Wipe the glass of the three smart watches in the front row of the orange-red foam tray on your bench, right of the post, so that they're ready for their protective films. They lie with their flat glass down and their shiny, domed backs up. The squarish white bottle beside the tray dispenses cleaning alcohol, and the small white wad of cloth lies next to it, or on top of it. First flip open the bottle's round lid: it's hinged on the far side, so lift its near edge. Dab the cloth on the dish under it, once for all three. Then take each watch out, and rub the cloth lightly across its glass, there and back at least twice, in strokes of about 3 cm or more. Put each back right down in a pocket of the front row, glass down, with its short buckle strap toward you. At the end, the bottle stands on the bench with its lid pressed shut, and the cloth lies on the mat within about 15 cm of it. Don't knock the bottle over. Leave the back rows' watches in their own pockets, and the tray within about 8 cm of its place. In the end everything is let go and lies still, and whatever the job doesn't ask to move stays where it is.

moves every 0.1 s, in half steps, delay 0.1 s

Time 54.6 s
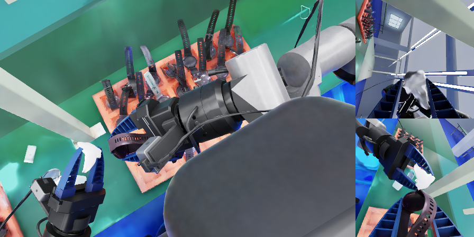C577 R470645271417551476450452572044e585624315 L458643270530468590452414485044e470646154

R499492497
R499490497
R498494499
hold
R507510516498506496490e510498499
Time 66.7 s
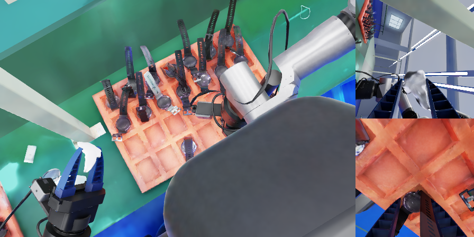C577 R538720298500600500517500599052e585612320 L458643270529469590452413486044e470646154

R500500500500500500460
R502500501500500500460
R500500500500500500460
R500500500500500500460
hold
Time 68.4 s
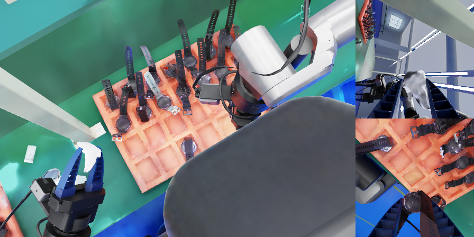C577 R538686298500600500517500599045e591590322 L458643270529469590452413486044e470646154

hold
hold
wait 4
R476500493500498509490e500506500
R415494475495490529490e494520503
R341476447490482554490e485542506
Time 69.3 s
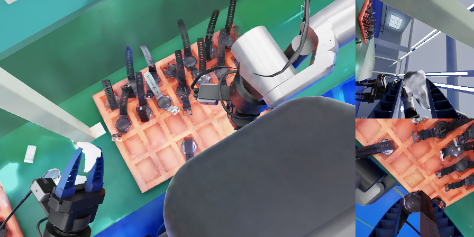C577 R530685296491600499514503599045e590592322 L458643270529469590452413486044e470646154

R291444423487478575490e480560503
R276400405483476587490e482570499
R294360405482478589490e485572494
R331340421484484585490e490570490
R384352441487490568490e493558487
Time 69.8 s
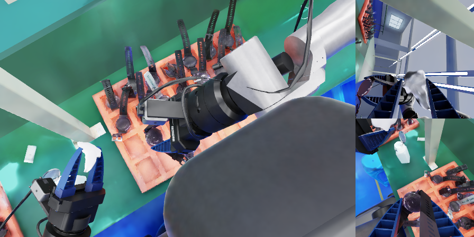C577 R477657275427565480487515598045e587605322 L458643270529469590452413486044e470646154

R438402467491494541490e496538491
R477460487496498516490e498516496
R494492499
hold
hold
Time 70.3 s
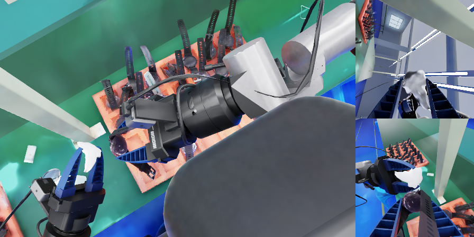C577 R470645271417550476482516597045e586611320 L458643270529469590452413486044e470646154

hold
R495502497
R492504498
R491506500
R491506500
R491506500
R491506500
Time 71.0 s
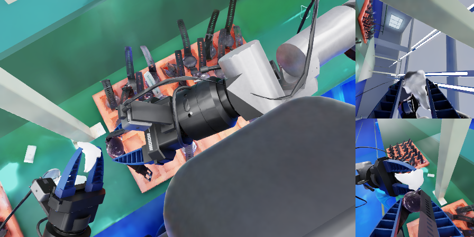C577 R468645270417550476481516597045e584613320 L458643270529469590452413486044e470646154

R491506500
R492506498
R492508498
R491508500
R491508500
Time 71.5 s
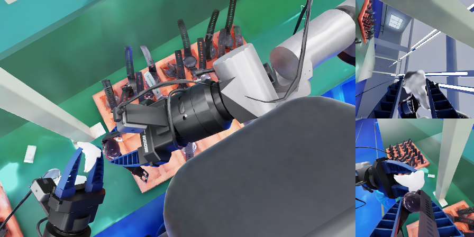C577 R466647270417550476481517597045e582615320 L458643270529469590452413486044e470646154

R491506500
R494504499
R496504500
R496504500
R495504502
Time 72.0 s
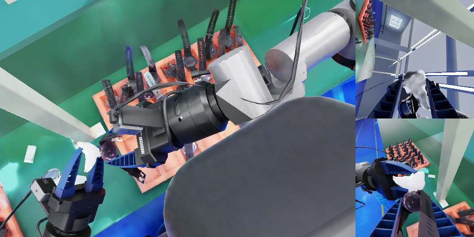C577 R464648269417550476481516597045e580617320 L458643270529469590452413486044e470646154

R493504501
R493506501
R500500500
R500500500 L503498499
L503498499
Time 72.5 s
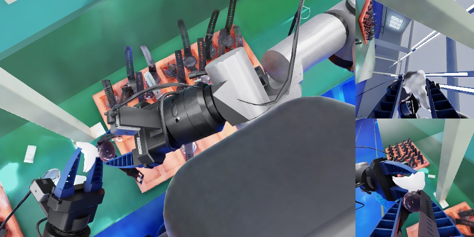C577 R463648269417550476482516597045e579617320 L457644270529469591452413486044e470646154

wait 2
L506504501
L511512501
L514520503
L518526505
L516522504
L516522504
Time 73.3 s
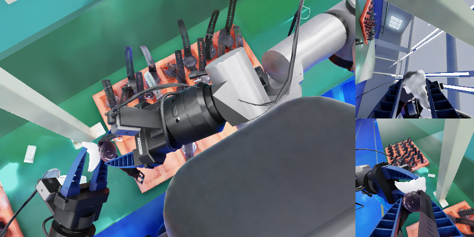C577 R464649269417551476482516597045e579617320 L459647270529469591452413485044e471647155

L518524505
L516520504
L514518503
L512518502
L506506501
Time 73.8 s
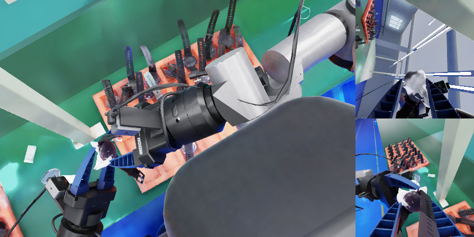C577 R464649269417551476482516597045e579617320 L462652271529469590452414485044e473649156

L497494501
L489480499
L484472496
R502504501 L482466495
R503508502 L481462494
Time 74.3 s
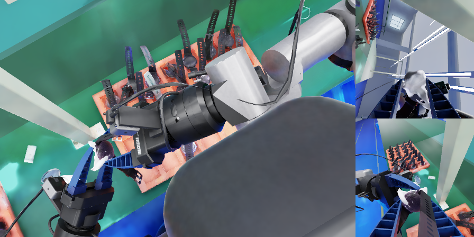C577 R463647269416549476481516597045e579617320 L461649271529470591452413487044e472648155

R503510502 L484468496
R506512501 L489472496
R506512501 L498490499
R505512503 L506502501
R503510502 L511514504
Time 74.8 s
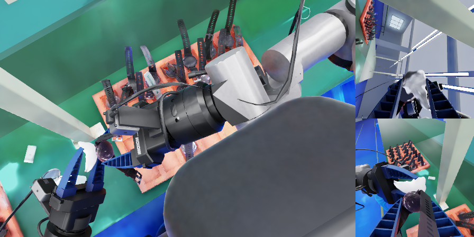C577 R463647269416549476481516597045e579617320 L458645270529470591452413486044e470646154

R503508502 L516522504
L514520503
L517522503
L519524504
L518522505
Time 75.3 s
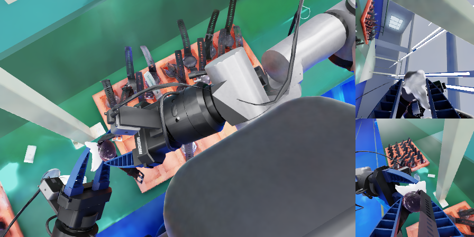C577 R463649269417550476482517597045e579617320 L460649271528469591452413485044e472648155

L513518505
L511518504
L506506501
L498492499
L489480499
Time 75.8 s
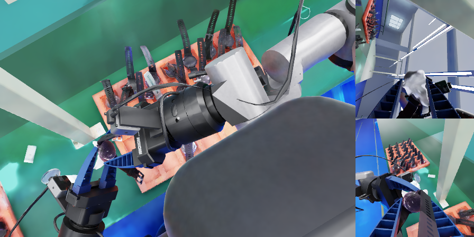C577 R463648269417550476482517597045e579617320 L462652271529469590452414486044e473649157

L484472496
R503506499 L482466495
R504508500 L482462495
R504510500 L484466496
R506512501 L489470496
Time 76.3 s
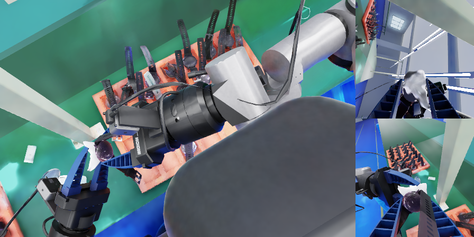C577 R462646269416548476481516597045e579617320 L459646270529470591452413487044e471647154

R506512501 L498490499
R506512501 L504504500
R504510500 L510514503
R503508502 L515520506
L513518505
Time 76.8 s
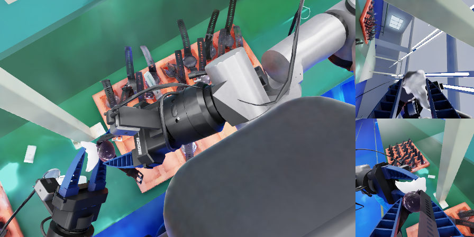C577 R463648269417550476482516597045e579617320 L459646270529469591452413486044e471647154

L516522504
R497494498 L519526504
R497494498 L517520503
R497494498 L514516503
R497494498 L511518504
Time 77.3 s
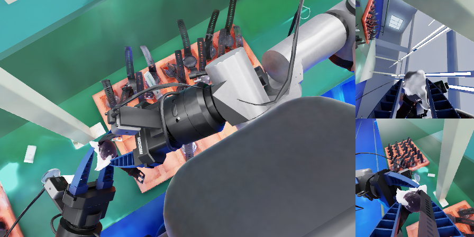C577 R464649269417551476482517597045e579617320 L462651271529469591452413485044e473648156

R497494498 L505506503
R498494499 L497492501
L489480499e485488487
L484472496e482486483
R503504499 L482468495
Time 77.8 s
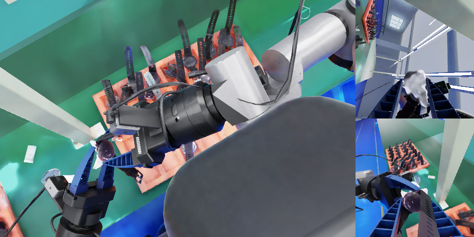C577 R463647269416549476481516597045e579617320 L461650271529470591452413486044e472648156

R503506499 L481464494
R502508501 L484468496
R503508502 L490474497
R503508502 L495484497
R503508502 L498488499
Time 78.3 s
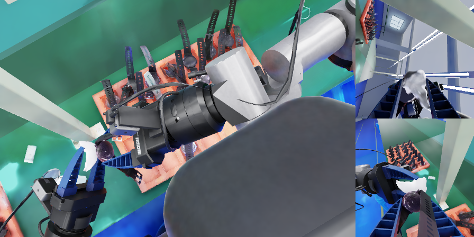C577 R463647269416549476481516597045e579617320 L458645270529470591452413487044e469646153

R503508502 L500492500
R503508502 L498492499
R503508502 L500500500
R503508502
R503508502
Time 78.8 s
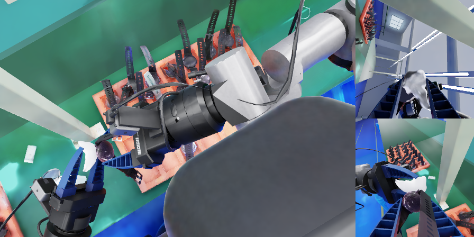C577 R463647269416549475481516597045e579617320 L458644270529470591452413486044e469646153

R503508502
R503506502
R502506501
R502504501
R502504501
R502504501
R502504501
R502504501
R502504501
R502504501
R502504501
R502504501
R502504501
R502504501
R502504501
R502504501
R502504501
R502504501
R502504501
R502504501
R502504501 L503506502
R502504501 L508514502
L512522502
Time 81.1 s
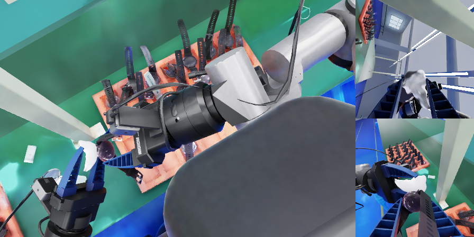C577 R463648269417550476482516597045e579617320 L458645270529469590452414485044e469647154

L515528502
R498496499 L517528503
R497492498 L519530504
R497492498 L519532504
R497492498 L517528503
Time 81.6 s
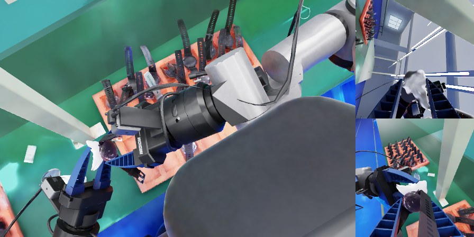C577 R464649269418551476482517597045e579617320 L461650271528468590452414485044e471648156

R497492498 L515526502
R497492498 L512526502
R497492498 L504510500
R497492498 L497494498
R498494499 L486480497
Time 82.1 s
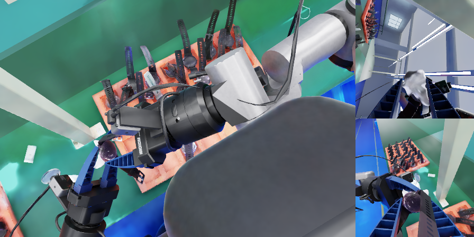C577 R463648269417550476482517597045e579617320 L463652272529468590451414485044e472649157

L479470493
R502504501 L475462491
R502508501 L477460492
R504508500 L482466495
R503508502 L487476495
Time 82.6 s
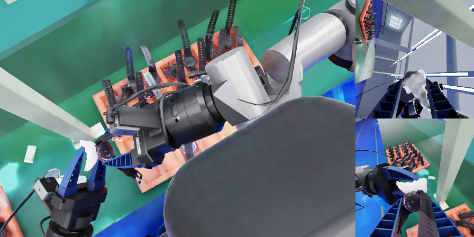C577 R463647269416549476481516597045e579617320 L458644270529469591452414486044e469646154

R503508502 L497494498
R504508500 L506512501
R503508502 L512524502
R502504501 L514528503
L519532504
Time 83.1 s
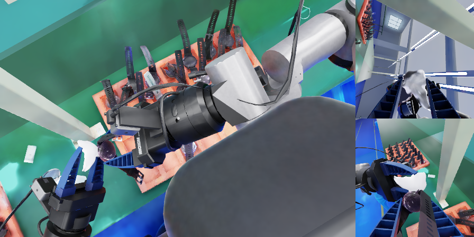C577 R463648269417550476482516597045e579617320 L458645271528468590452414485044e469647154

L515524502
L515526502
L517530503
L520534505
L514524503
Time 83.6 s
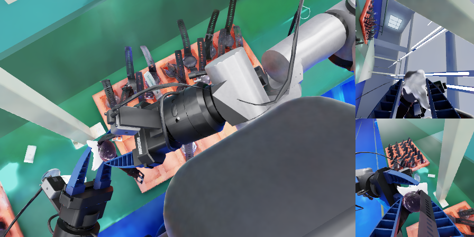C577 R464648269417551476482516597045e579617320 L461650271529468590452414485044e471648156

L512522502
L512528502
L506514501
L494494499
L482478495
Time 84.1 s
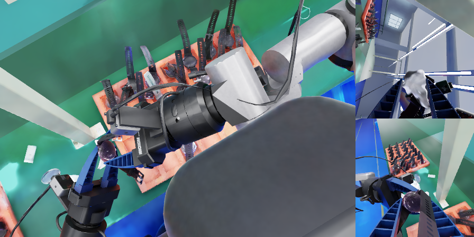C577 R463648269417550476482516597045e579617320 L463652272529468590451414485044e472649157

R503504499 L477468492
R503506502 L474462492
R503508502 L477460492
R504510500 L481466494
R504510500 L487476495
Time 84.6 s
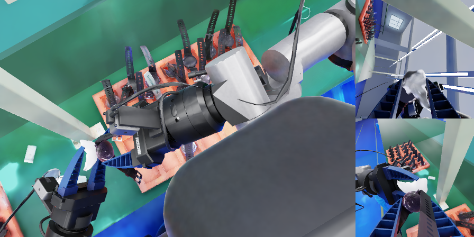C577 R463647269416549476481516597045e579617320 L458644271529469590452414486044e469646154

R503510502 L497496498
R504508500 L507512499
R504508500 L512524502
R502504501 L516530504
L518532505
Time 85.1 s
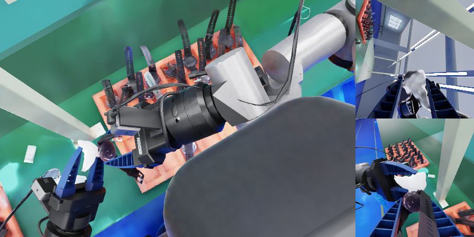C577 R464648269417551476482516597045e579617320 L458644270528468590452414485044e469646154

R498496499 L515524502
R498496499 L515524502
R498496499 L517532503
R498496499 L519534504
R498494499 L515524502
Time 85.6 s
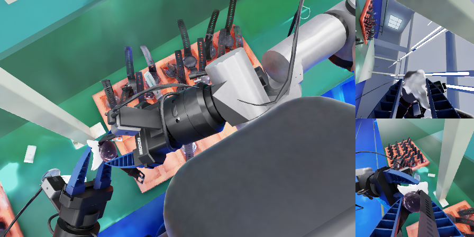C577 R464649269417551476482517597045e579617320 L461650271529468590452414485044e471648156

R497494501 L512522502
R497496501 L512528502
R497496501 L506514501
R497496501 L494496499
L484478496
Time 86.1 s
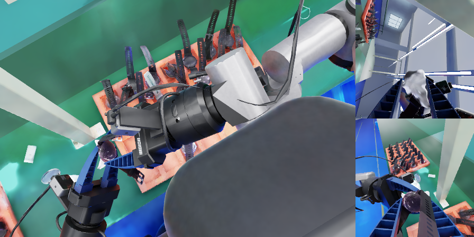C577 R463648269417550476482517597045e579617320 L463652272529468590451414485044e472649157

L477468492
R502506501 L475462491
R503508502 L476460493
R504508500 L482466495
R504508500 L487474495
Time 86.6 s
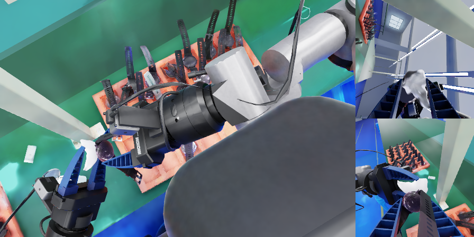C577 R463647269416549476481516597045e579617320 L458644271529469591452414486044e469646154

R504508500 L493486496
R504508500 L497494498
R503508502
R503508502
R503508502 L500500500
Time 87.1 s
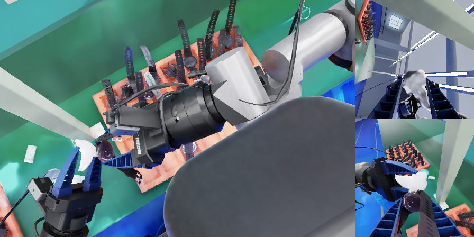C577 R463647269416549476481516597045e579617320 L457642270529469590452414486044e468646153

R503508502
R503508502
R503508502
R503508502
R503508502
R503508502
R503508502
R503508502
R503508502
R503508502
R503508502
R503508502
R503508502
R503508502
R503508502
R503508502
R503508502
R502506501
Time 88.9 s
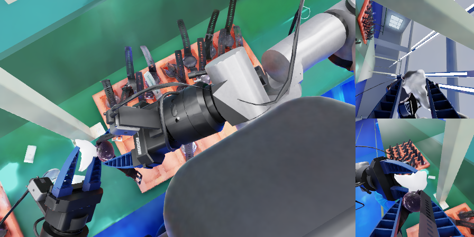C577 R463647269416549476481516597045e579617320 L457642270529469591452413486044e468645153

R502504501
hold
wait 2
R510496503
R518490505
R517484503
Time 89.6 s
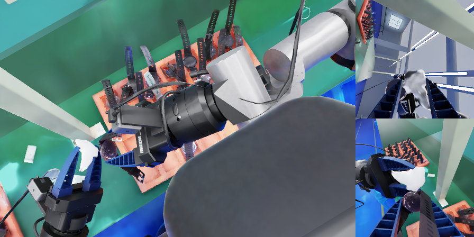C577 R465648270417551476482517597045e580616320 L457641270529469590452413486044e468645153

R513480501 L497504501
R512482500
R507484499
R505484498
R505484498
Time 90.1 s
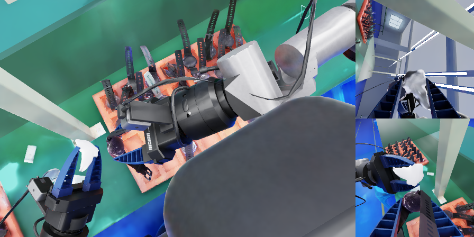C577 R468647271417551476483517597045e584613320 L457642270529469590452413486044e468645153

R505484498
R505486498
R502488497
R499490497
R498490496
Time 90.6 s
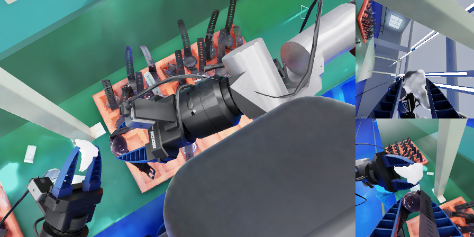C577 R470646271417551476482517597045e586612320 L457642270529469590452413486044e468645153

R498490496
R498490496
R498490496
R498494496
R499496497
R498496499
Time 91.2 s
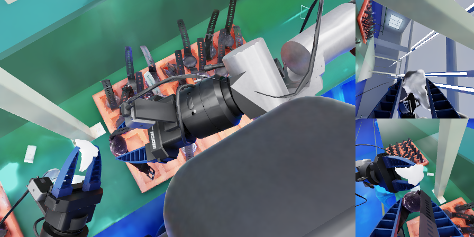C577 R470645271417550476482517597045e586611320 L457642270529469590452413486044e468645153

hold
hold
R511520504502500492490e501494503
R545574518506502469490e501474507
R598634542510508441490e505450512
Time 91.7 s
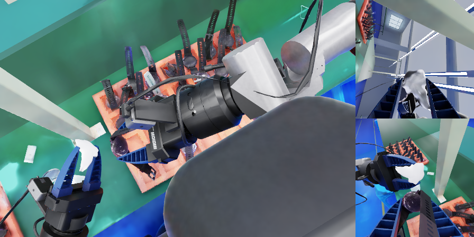C577 R474651272422558477483517597045e586608321 L457642270529469590452413486044e468645153

R651660569515514421490e507432513
R697652591519518410490e511424509
R721616602521522411490e514422503
R718572593517524420490e519428499
R684534572513522436490e519444495
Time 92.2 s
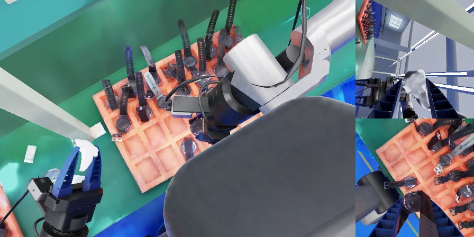C577 R518682290476597494507507599045e588594323 L457642270529469590452413486044e468645153

R615510544508514461490e512466495
R545502518503506486490e505486498
R510500506
R503500502
hold
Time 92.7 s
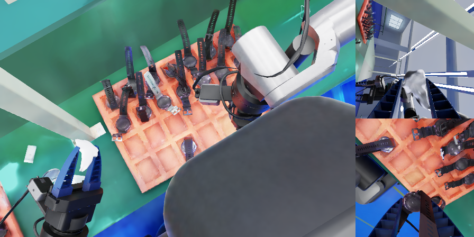C577 R538685298499600500516500599045e590588322 L457642270529469590452413486044e468645153

R503500502
R503500502
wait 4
R498518503e495514502
R492562509500502500490e485544506
R493612505e479582504
R504640493e481602496
R516634479e486598488
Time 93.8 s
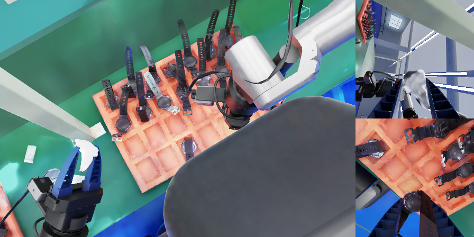C577 R536704301498600502517498599045e588598322 L457642270529469590452413486044e468645153

R518594476e493568487
R512540484e497532494
R501510494
hold
hold
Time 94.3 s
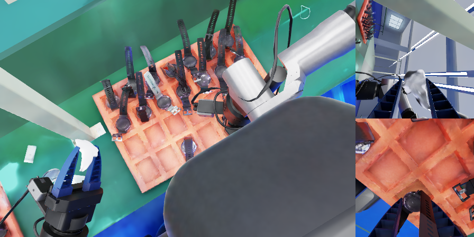C577 R538716298500600500517500599045e587609321 L457642270529469590452413486044e468645153

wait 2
R498504499
R498508499
R501510498
R501508498
R501508498
R501510498
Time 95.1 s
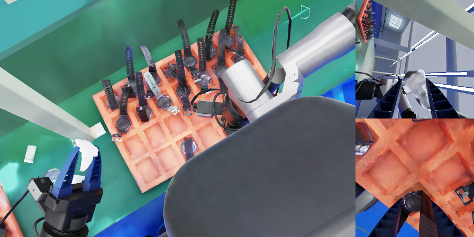C577 R538718298499600500517500599045e586610321 L457642270529469590452413486044e468645153

R503510499
R503508499
R501508498
R501506498
R501506498
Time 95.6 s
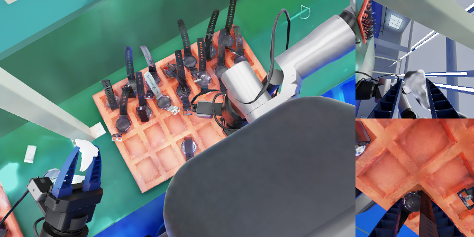C577 R538719298499600500517500598045e586611320 L457642270529469590452413486044e468645153

hold
hold
hold
hold
R503502499498498499514
R503502499498498499507
